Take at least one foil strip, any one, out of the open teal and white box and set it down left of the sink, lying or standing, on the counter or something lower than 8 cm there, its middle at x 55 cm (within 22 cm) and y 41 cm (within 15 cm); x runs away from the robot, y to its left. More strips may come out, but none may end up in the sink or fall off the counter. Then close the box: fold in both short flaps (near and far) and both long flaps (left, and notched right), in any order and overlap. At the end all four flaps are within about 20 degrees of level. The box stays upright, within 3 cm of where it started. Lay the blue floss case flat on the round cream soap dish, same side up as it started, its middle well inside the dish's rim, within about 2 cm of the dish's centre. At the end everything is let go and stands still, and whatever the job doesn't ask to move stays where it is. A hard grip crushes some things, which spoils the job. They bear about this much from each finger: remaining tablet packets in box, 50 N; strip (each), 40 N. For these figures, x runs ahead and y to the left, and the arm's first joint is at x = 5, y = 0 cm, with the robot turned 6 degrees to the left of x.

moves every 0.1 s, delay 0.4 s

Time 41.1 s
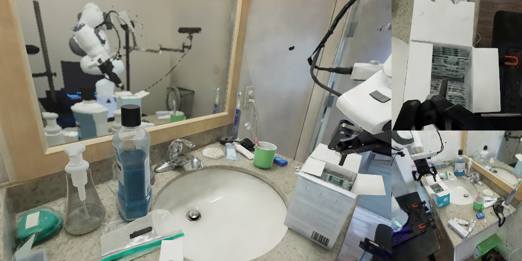C519 R588546330532585542579500439088e667444257

R492503509
R490489510500503502500
R490479510500503502500
R488479514
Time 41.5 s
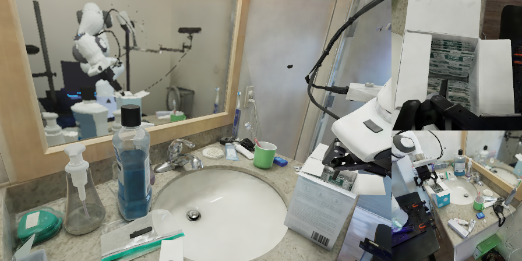C519 R587554331531584544580502440088e664442258

R487482517
R484488520
R484495521
R488500517499502498500
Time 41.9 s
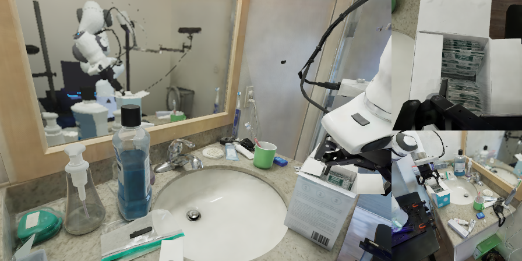C519 R583550333530585544579504439088e661440260

R489507515
R490510512
R491512511
R492512509
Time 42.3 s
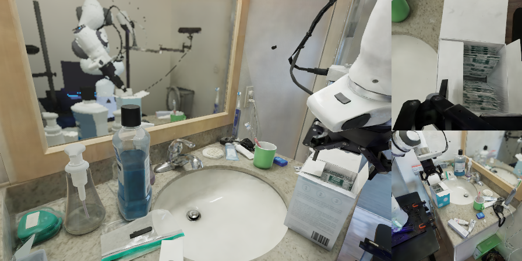C519 R577546338530585544579505439088e657438262

R493511508
R493510508
R493509508
R493508508
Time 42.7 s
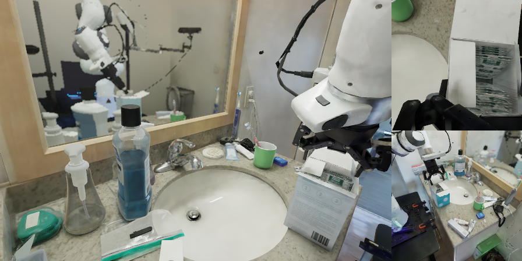C519 R575548341531585544579502439088e650436266

R494507507
R496506505
R498505503
R499504502
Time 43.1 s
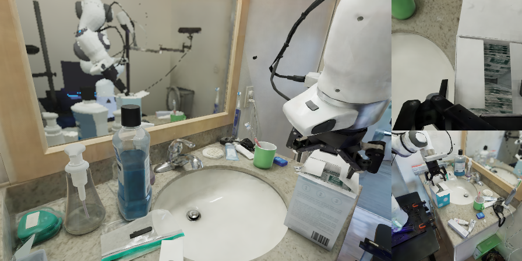C519 R573550342531585543579502439088e647434268

R500503502
R500502502
R501502501
hold
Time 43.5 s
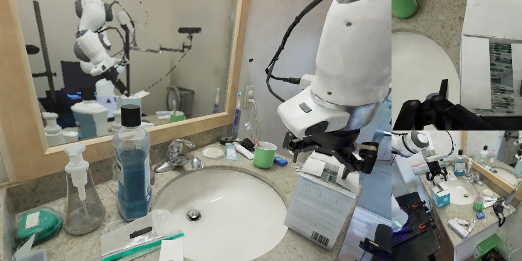C519 R572551343531585543579502439088e645434269

hold
hold
hold
hold
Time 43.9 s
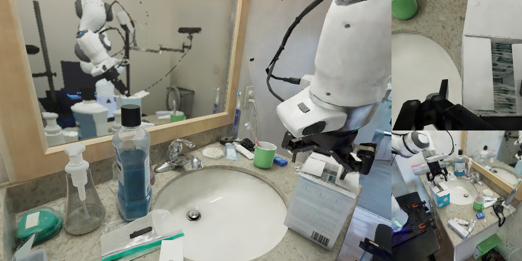C519 R572551343531585543578503438088e644434270

R497489494498500501500
R494477488496501502500
R487470479494502504478
R483464471492502504478
R481466464492502504481
R480470459491502503491
R479477456491502502500
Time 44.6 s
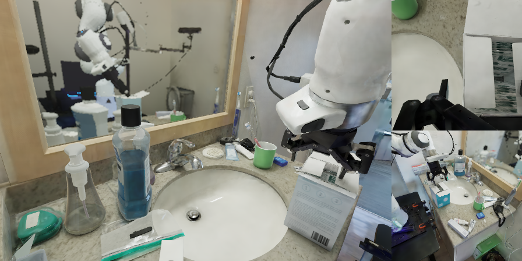C519 R570549343529586542577505436086e646434269

R478481455490502502500
R477485454491502502500
R477488453491503502500
R477493452491503502500
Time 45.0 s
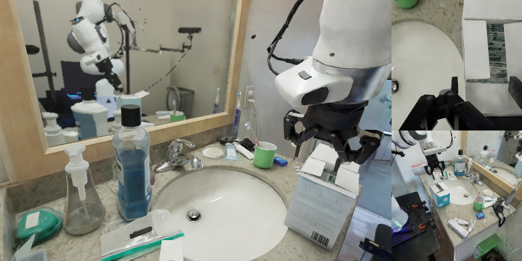C519 R563541334525590535574506433066e649435268

R476497452491504501500
R483514462493503500500
R489528472494502498500
R494526481496501498500
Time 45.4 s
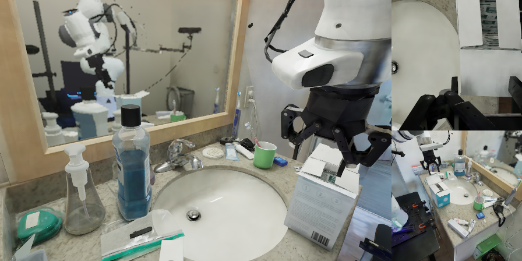C519 R556539323521594529573505432066e649435268

R498530488496500498500
R502531492497500499500
R507526497
R512521503
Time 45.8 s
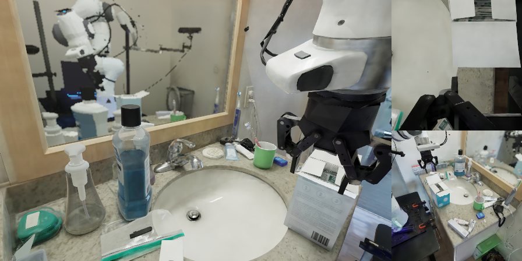C519 R552544316521595525571503430066e646434270

R513507507
R514495509
R513485510
R515479510
